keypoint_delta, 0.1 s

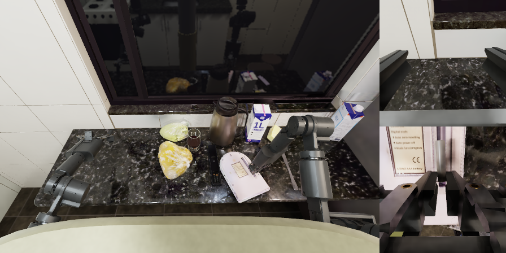R 286 723 386, -5 99 12, 93 0 36, 9. L -404 634 533, -3 40 91, 100 0 3, 78. Base. Camera 795, 0 75 67, 100 0 0

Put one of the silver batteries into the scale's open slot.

R500501500504500502496500499 L500500500500500500500500500 B500500500
